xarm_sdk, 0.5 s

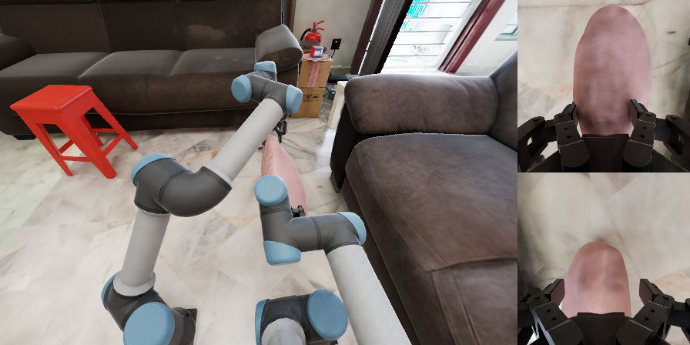R 271 -165 282, 23 -24 -95, -1 97 -24, 85. L 599 -153 381, -22 -9 -97, -7 -99 11, 55. Camera -70 -55 914, 68 -4 -74, -7 -100 -1
right.set_servo_cartesian([271.0, -164.6, 282.4, -165.6, 12.6, -176.5])
right.set_gripper_position(847)
left.set_servo_cartesian([599.5, -152.7, 381.1, 173.4, 12.3, -5.4])
left.set_gripper_position(552)

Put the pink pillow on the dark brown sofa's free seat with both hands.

right.set_servo_cartesian([276.1, -167.8, 260.0, -165.3, 12.5, -176.6])
right.set_gripper_position(848)
left.set_servo_cartesian([599.5, -152.6, 381.1, 173.4, 12.2, -5.4])
left.set_gripper_position(203)
